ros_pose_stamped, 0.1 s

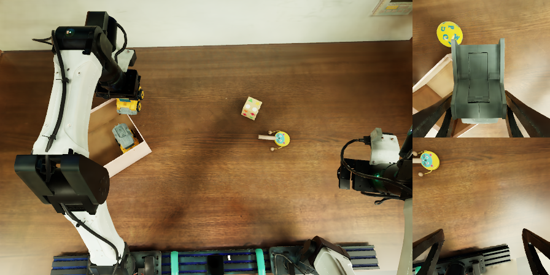R 193 -353 196, 26 -14 -96, -15 -98 10, 95. L 435 232 192, 15 -3 -99, -11 -99 1, 56. Camera 71 25 792, 36 -1 -93, -3 -100 0
right_pose: {position: {x: 0.1935, y: -0.3532, z: 0.1957}, orientation: {x: 0.986, y: -0.070, z: 0.137, w: 0.059}}
right_gripper: {position: 0.0946}
left_pose: {position: {x: 0.4346, y: 0.2325, z: 0.1922}, orientation: {x: 0.996, y: -0.054, z: 0.075, w: 0.009}}
left_gripper: {position: 0.0557}

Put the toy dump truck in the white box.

right_pose: {position: {x: 0.1936, y: -0.3531, z: 0.1958}, orientation: {x: 0.986, y: -0.069, z: 0.137, w: 0.059}}
left_pose: {position: {x: 0.4039, y: 0.2657, z: 0.2080}, orientation: {x: 0.996, y: 0.050, z: 0.069, w: -0.017}}
left_gripper: {position: 0.0148}
